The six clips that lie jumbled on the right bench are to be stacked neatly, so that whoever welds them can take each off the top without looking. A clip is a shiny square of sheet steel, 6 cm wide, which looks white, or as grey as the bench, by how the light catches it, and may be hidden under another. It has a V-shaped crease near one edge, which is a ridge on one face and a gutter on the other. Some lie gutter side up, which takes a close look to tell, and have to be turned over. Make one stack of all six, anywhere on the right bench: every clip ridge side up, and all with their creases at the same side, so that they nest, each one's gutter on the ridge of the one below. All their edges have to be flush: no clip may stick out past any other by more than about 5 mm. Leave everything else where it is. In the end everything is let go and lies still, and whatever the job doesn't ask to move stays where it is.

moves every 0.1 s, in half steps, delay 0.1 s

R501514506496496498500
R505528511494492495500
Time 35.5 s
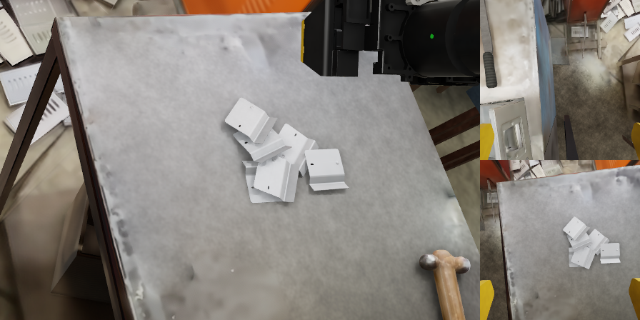C555 R570600339493588548598497521093 L396603303490588546597499522093

R509566525485478488494
R516596538480468482494
R522624555474456477500
R525638563473446475500
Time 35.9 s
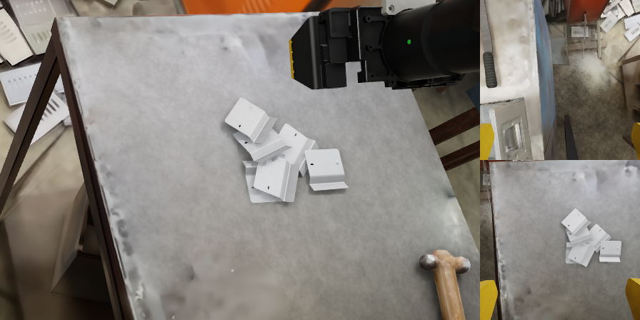C555 R572611342493592538595494530088 L396603303490588546597499522093

R529644568472440477500
R531646568474436479500
R531646566474432483500
R531646564473430485500
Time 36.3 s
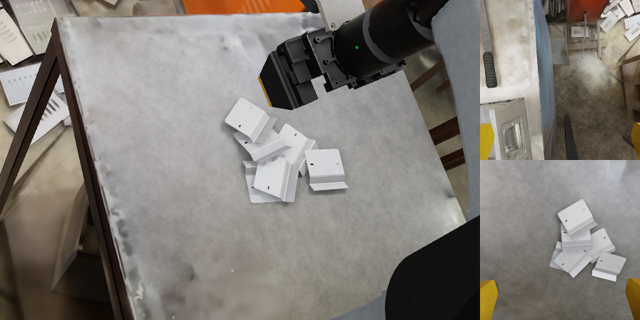C555 R575635351494598518583495556088 L396603303490588546597499522093

R532642560473432489500
R532634558473434493500
R527604549482446496500
R522584539488456499500
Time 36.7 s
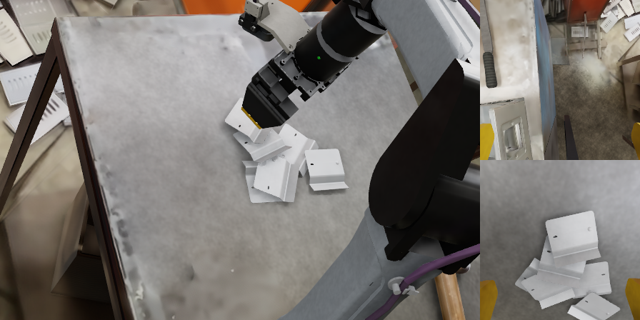C555 R579660360495600499562504579088 L396603303490588546597499522093

R514556518492470497500
R509540509496482498500
R508520503498490498500
R506510497498494498500
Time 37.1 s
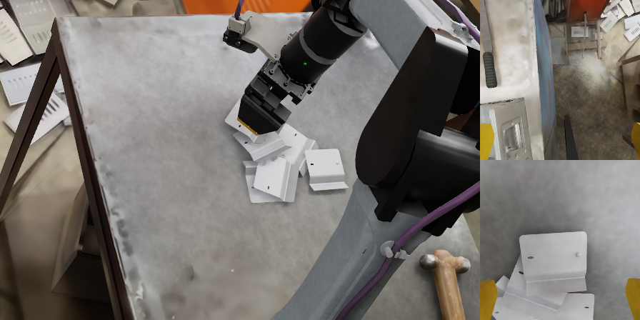C555 R580670365496600497550505586088 L396603303490588546597499522093

R505510489494496499500
R506510485492496499500
R504510482490498499500
R504510480490498499500
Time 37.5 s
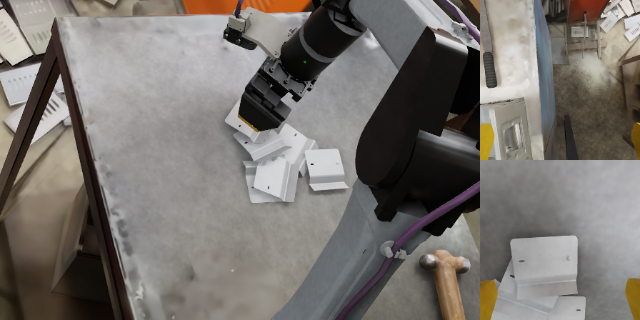C555 R580670366496600499549503587088 L396603303490588546597499522093

R504510482490498499500
R504510482490498501500
R502508482490500501500
R502504484492500501500
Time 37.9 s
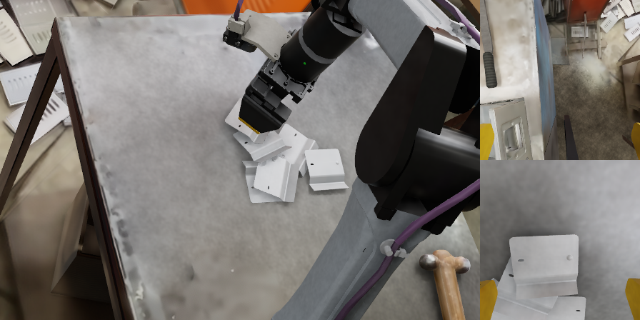C555 R581671365496600496548505587088 L396603303490588546597499522093

R499500490
R499498494
hold
hold
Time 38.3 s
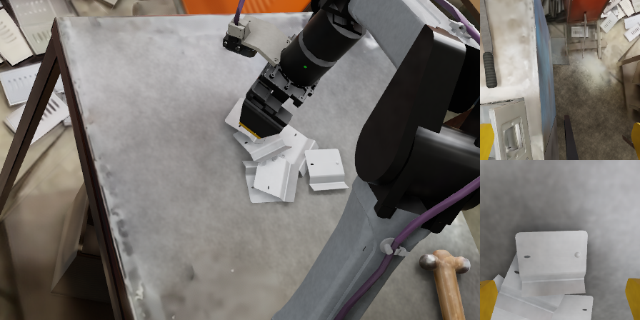C555 R581671363496600494548507587088 L396603303490588546597499522093

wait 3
R513508493500502500500
R526516485498504500500
R531524477494504499500
R530528479494502499500
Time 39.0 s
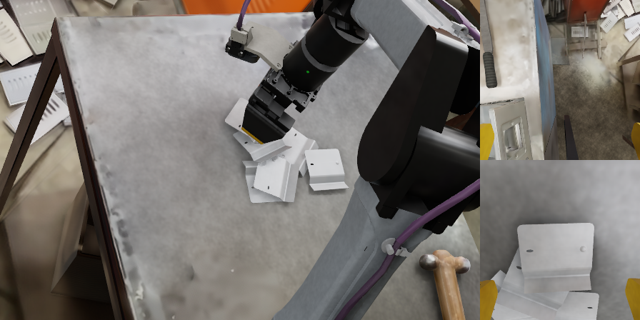C555 R584673360495599491550510586088 L396603303490588546597499522093

R517528488496500500500
R507532493496498502500
R500526498496496502500
R496520502
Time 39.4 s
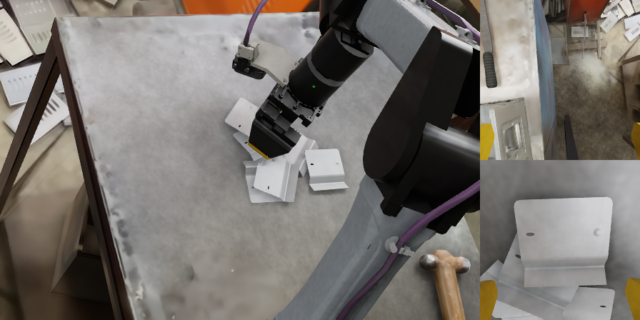C555 R586677358495599486550515585088 L396603303490588546597499522093

R497510506
R497506508
R497504508
R497504508
R497504508
R497504508
R497504508
R499504506
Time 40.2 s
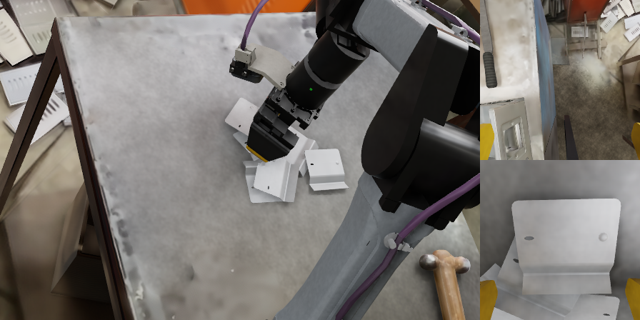C555 R586678358495599486549515586088 L396603303490588546597499522093

R500504504
hold
hold
hold
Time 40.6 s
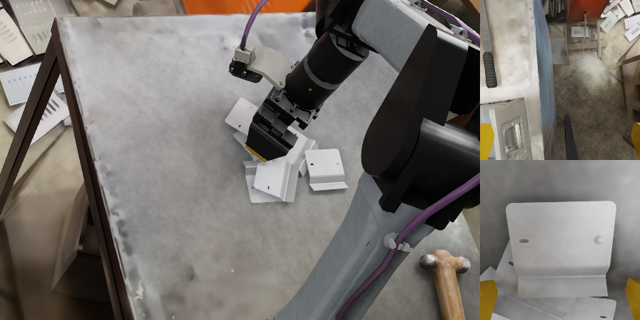C555 R586678358495599487549514586088 L396603303490588546597499522093

hold
hold
R500500500498500500465
R500500500498500500465
R500500500498500500481
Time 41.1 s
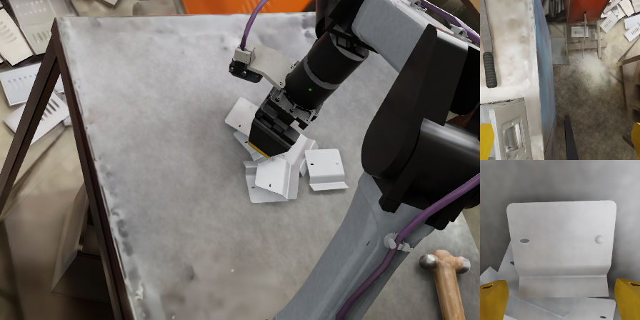C555 R586678358495599487549514586066 L396603303490588546597499522093

R500500500498500500494
R500500500498500500494
R500498500498500500494
R500484500498500500504 L513502491502500496500
R500470500 L528504485503498492500
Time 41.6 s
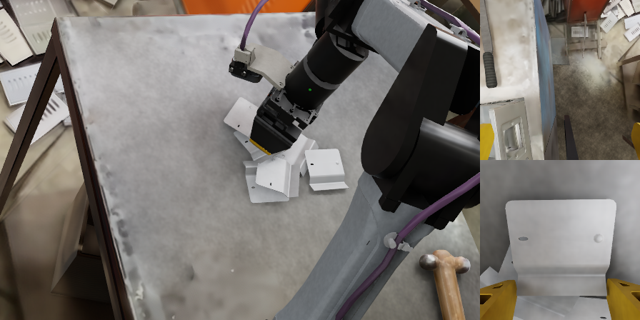C555 R586678358495599486549514586059 L396603303490588546597499522093

R496440496504500502500 L564510463508496483500
R493410491508498505500 L600506447515494473500
R471398471528490517500 L633508428520492462500
R450384458551482528500 L647508421521490452500
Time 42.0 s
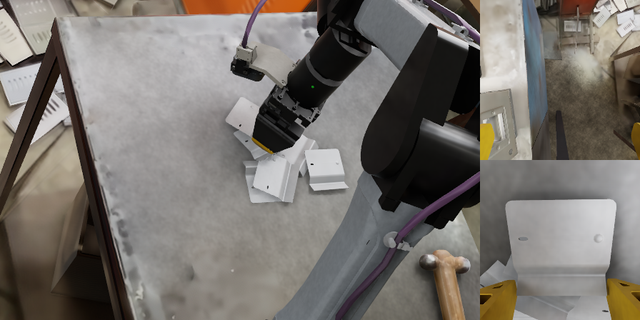C555 R585674357494599485548516586059 L408607296497588547597491523093

R426384444570472540500 L651526422515488437500
R418398455583468547500 L651540428510486429500
R415412469591462548500 L652554438499486417500
R412416474597456549500 L655554446492488411500
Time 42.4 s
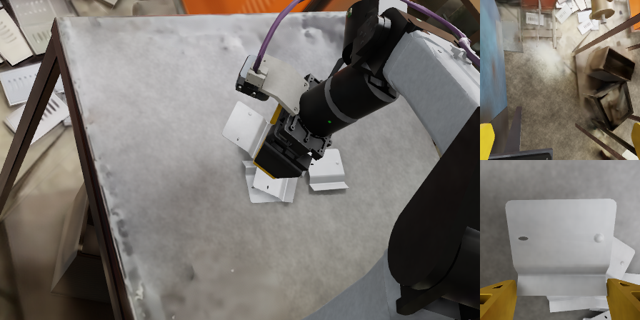C555 R575661342477597511535498594059 L432615282522583551591463521093

R410410476604450545500 L657548461480488405500
R408402476608448544500 L664540470470490402500
R407398472611444538500 L673524481460494403500
R405394468611440536500 L678506487456498405500
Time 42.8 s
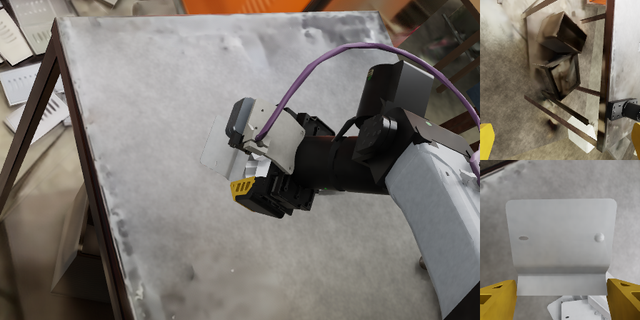C555 R563653332455580540518464592059 L455628272554575538570435528093

R404394461611436530500 L685480498456504409500
R404392455614434528500 L691466505455510413500
R403396451610434524500 L695452519461514417500
R401398449608434520500 L694442529468518420500
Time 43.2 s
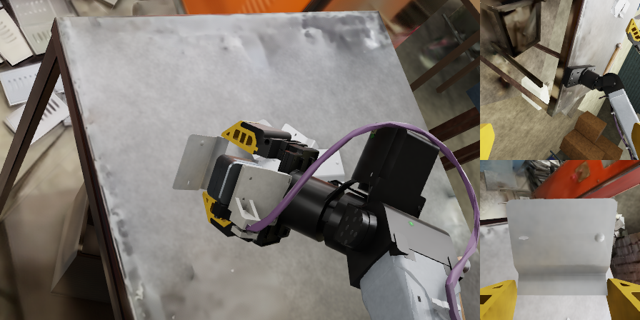C555 R553645325436555555504432573059 L478632271577561520549424543093

R406406454597440517500 L685430554486516422500
R416414459585448513500 L675422575500516424500
R439426469567462513500 L648428599518512428500
R456436477551472512500 L630422615534508427500
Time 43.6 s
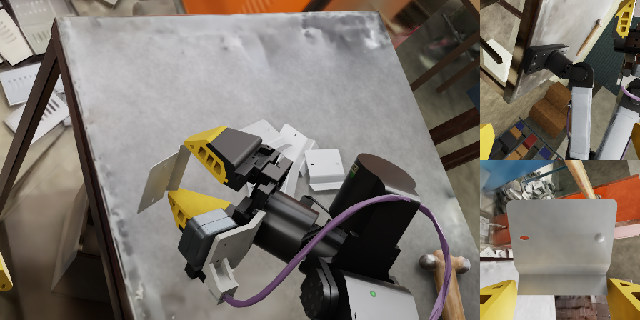C555 R540637319420529552492408539059 L505636280590543508533422554093

R473448485537482510500 L604418632550502431500
R483456488527486509500 L583422644557498434500
R487464489521488508500 L556428631556496444500
R489470487517490508500 L542438611554496451500
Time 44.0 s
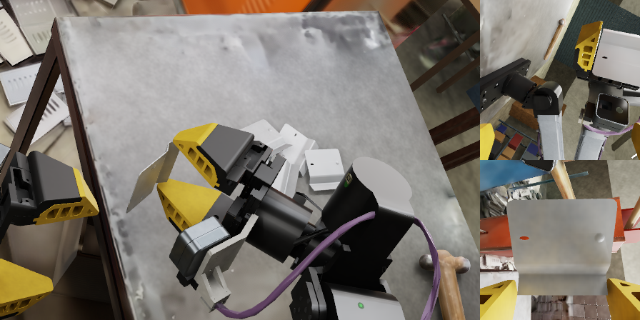C555 R537633318416521550492404527059 L520638300597521513513411544093

R489474487515490508500 L528438573546500463500
R490476485513490507500 L523444551539502470500
R491476489511492505500 L513450528531502477500
R495480491510494503500 L508458515524504484500
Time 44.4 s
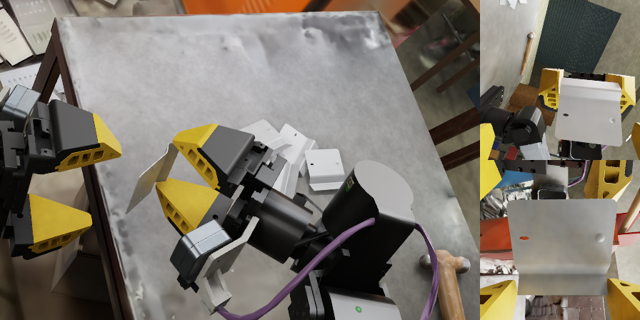C555 R536631317415518549493403523059 L525636312598505518499405531093

R496490496506498501500 L503468506517504488500
R498496498 L503472506515504492500
R500500500 L503476506513502491500
R502504502 L503478506513502493500
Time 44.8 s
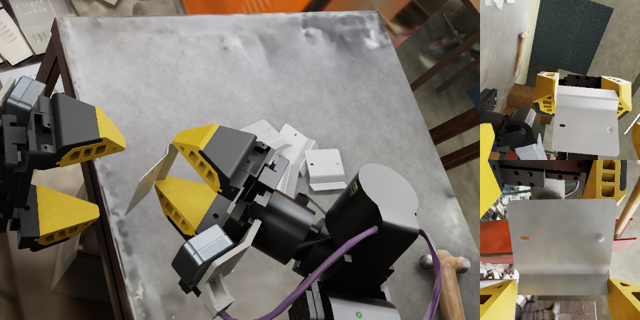C555 R535629316413515548494402519059 L525633313598501518496404527093

R502504504 L503482506511502495500
R502504504 L502488504508502497500
R502504504 L502496502
R504504504
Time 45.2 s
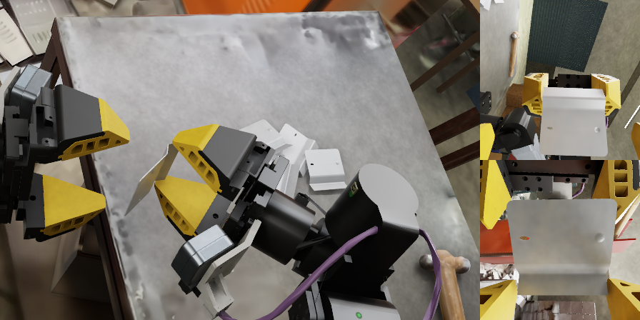C555 R535629316413515547494402519059 L526630314599497517493403522093

R504504504
R502504502
R502504502
R502504502
R502504502 L512492501502500502500
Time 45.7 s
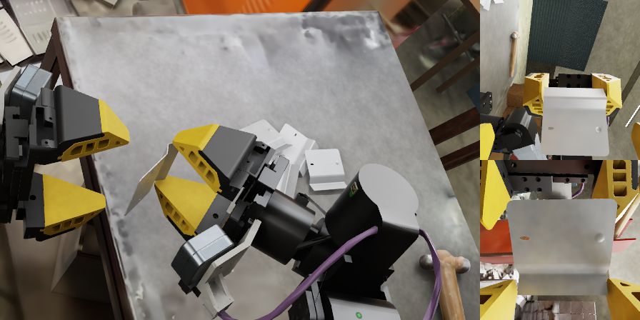C555 R535629316413515548494402519059 L526631314599497517494403521093

R502504502 L524482503506500503500
L536478502508500505500
L542484499507498507500
L541500488501498508500
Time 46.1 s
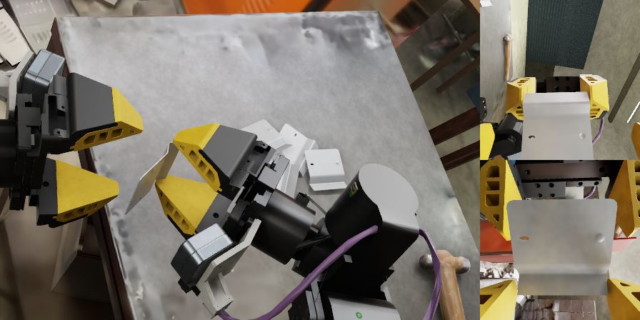C555 R535629317414515548494402519059 L529625315599494515492401515093

L536514486497496508500
L521522492493494507500
L512522501493492507500
L507518507493492507500
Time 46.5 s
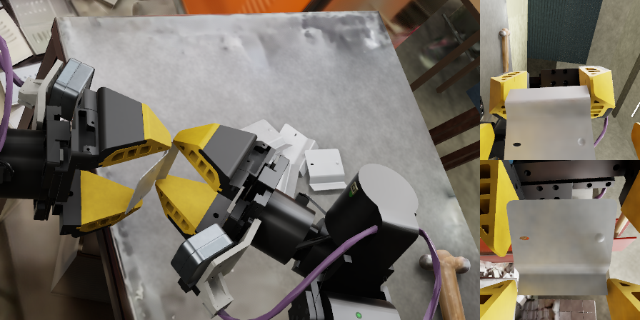C555 R535629317414515548494402519059 L533625312599495513493401513093

L505516507493492507500
L506516505493494505500
L506514505495494506500
L504510502496496504500
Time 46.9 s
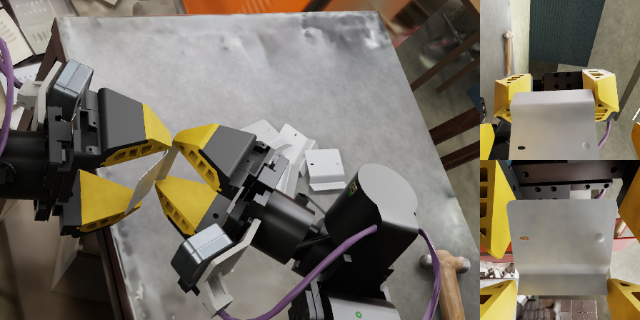C555 R535629317414515548494402520059 L533626313599497515494401515093

L504508502
L502504502
hold
hold
